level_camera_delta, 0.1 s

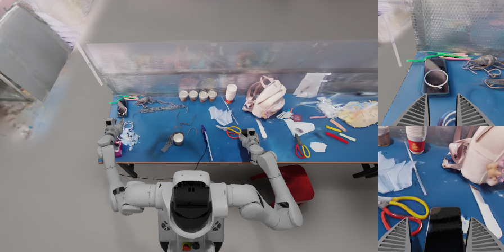R 388 1224 597, 12 70 71, 99 -16 -1, 89. L -522 1223 717, -8 55 83, 100 1 9, 42. Camera 1328, -1 88 48, 100 1 0

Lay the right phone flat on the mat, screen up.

R501504497500501497507 L500500500500500500501
